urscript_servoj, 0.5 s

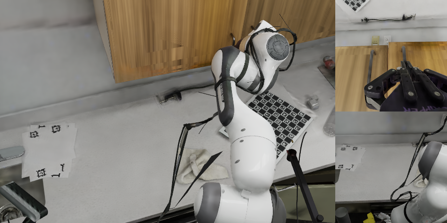R joints 5 -20 -38 -107 12 135 -33, 519 -349 586, 74 -10 -66, 14 99 0, 9. Camera -370 269 1514, 59 -25 -77, -38 -92 0
servoj([0.0796, -0.3530, -0.6568, -1.8702, 0.2171, 2.3488, -0.5757])
rq_move(229)

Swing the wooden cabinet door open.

servoj([-0.0725, -0.6562, -0.5258, -2.1034, 0.0785, 2.2862, -0.5310])
rq_move(255)
